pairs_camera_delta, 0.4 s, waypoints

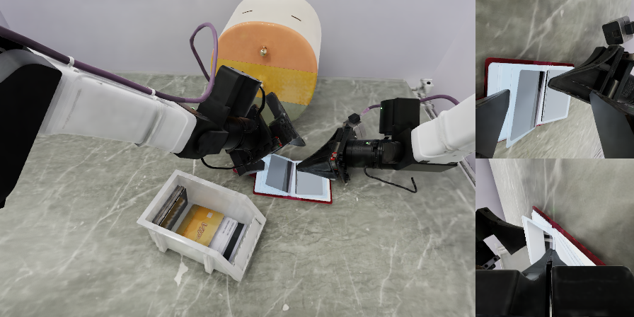R 140 13 637, -80 -4 60, 43 68 60, 0. L 86 -13 608, 59 0 80, 70 -49 -52, 91. Camera 501, 3 -66 -75

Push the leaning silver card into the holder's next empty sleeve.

R: position x=+2 y=-1 z=+1 rotation rx=+0.1 ry=+0.4 rz=+0.2 | L: position x=-6 y=+1 z=+2 rotation rx=+0.3 ry=-0.2 rz=+0.1 grip=-25
